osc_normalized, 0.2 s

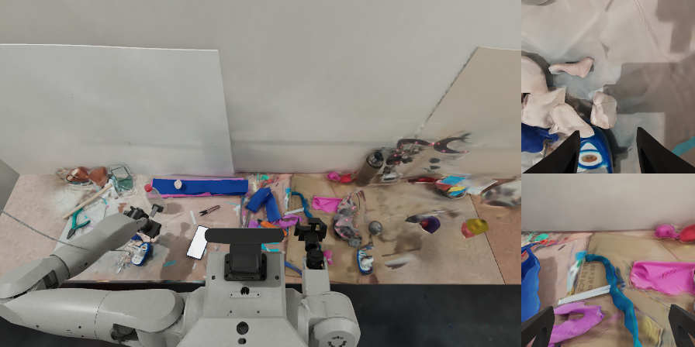R 452 -246 151, 94 -1 -35, -1 -100 -1, 89. L 413 455 94, 11 -4 -99, -40 -92 -1, 45. Camera -93 -32 1436, 52 0 -85, 2 -100 1

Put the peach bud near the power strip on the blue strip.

[0.000, 0.000, 0.000, 0.000, 0.000, 0.000, -0.98, -0.026, 0.019, 0.002, -0.008, 0.015, -0.032, 0.02]
